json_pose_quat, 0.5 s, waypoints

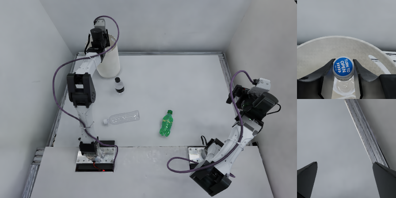R 232 -429 264, 88 -26 -39, -30 -95 -5, 88. L 664 299 235, 96 10 -28, 9 -100 -3, 29. Camera -160 18 956, 48 0 -88, 0 -100 0
{"right": {"position": [0.232, -0.429, 0.264], "rotation": [0.063, 0.823, -0.143, 0.547], "gripper": 0.088}, "left": {"position": [0.664, 0.299, 0.235], "rotation": [0.039, -0.799, -0.030, -0.600], "gripper": 0.029}}

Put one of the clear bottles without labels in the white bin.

{"right": {"rotation": [0.061, 0.824, -0.144, 0.544]}, "left": {"position": [0.667, 0.302, 0.226], "rotation": [0.036, -0.801, -0.037, -0.596], "gripper": 0.000}}
